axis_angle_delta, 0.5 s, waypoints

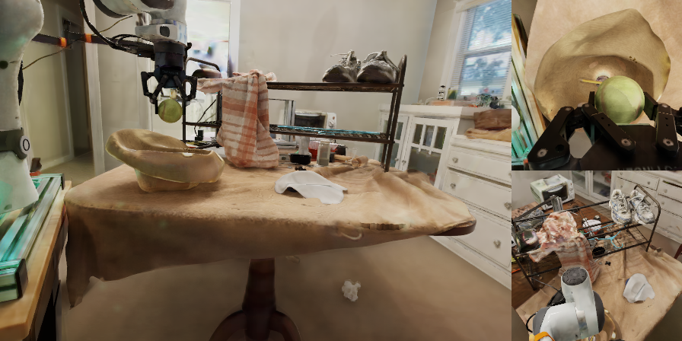R 349 126 201, 0 -1 -100, 100 -8 0, 64. Camera 189 -663 238, 47 85 -23, 88 -47 6

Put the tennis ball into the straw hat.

position: 0.1 0.0 -8.5; rotation: 0.26 0.59 0.77 0.2; gripper: 2.4
